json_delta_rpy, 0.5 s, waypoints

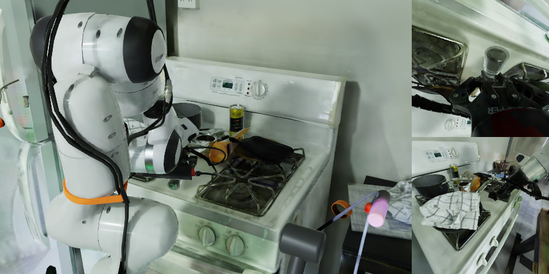R 475 131 51, 55 15 -82, -28 96 -1, 40. Camera -484 -442 656, 82 41 -40, 44 -90 -1

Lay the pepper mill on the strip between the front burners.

{"arm": {"position": {"x": 30.0, "y": 11.3, "z": -28.3}, "rotation": {"roll": 0.1, "pitch": -0.1, "yaw": 0.1}, "grip": 0.07}}
